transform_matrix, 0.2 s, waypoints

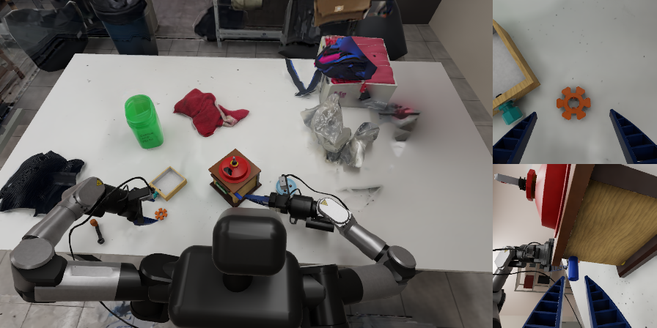R 340 -15 102, 24 96 -13, 19 -18 -96, 23. L 292 357 56, 18 -49 -85, -93 -36 1, 85. Camera -130 -32 1051, 55 3 -83, 5 -100 0
right matrix: 0.951 0.195 0.239 0.340 -0.205 -0.180 0.962 -0.015 0.230 -0.964 -0.131 0.102; gripper: 0.023
left matrix: 0.308 -0.935 0.177 0.292 -0.796 -0.356 -0.490 0.357 0.521 0.010 -0.854 0.056; gripper: 0.085

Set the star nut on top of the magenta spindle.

right matrix: 0.951 0.194 0.239 0.340 -0.204 -0.181 0.962 -0.016 0.230 -0.964 -0.133 0.103
left matrix: 0.305 -0.936 0.178 0.294 -0.798 -0.353 -0.489 0.353 0.520 0.007 -0.854 0.043; gripper: 0.086
